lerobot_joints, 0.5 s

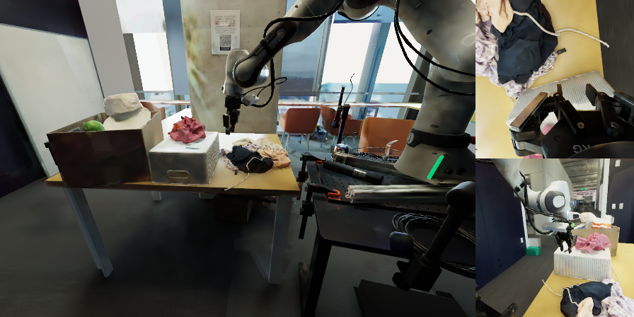R joints -13 42 3 -93 -3 142 -5, 711 -138 233, 12 -2 -99, 8 100 -1, 48. Camera 423 711 482, 26 -88 -40, -96 -28 0
{"j1.pos": -13.4, "j2.pos": 41.7, "j3.pos": 2.6, "j4.pos": -92.7, "j5.pos": -2.6, "j6.pos": 142.2, "j7.pos": -4.6, "grip.pos": 54}

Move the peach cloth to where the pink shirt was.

{"j1.pos": -18.7, "j2.pos": 37.7, "j3.pos": 2.7, "j4.pos": -100.2, "j5.pos": -2.3, "j6.pos": 144.9, "j7.pos": -10.1, "grip.pos": 54}
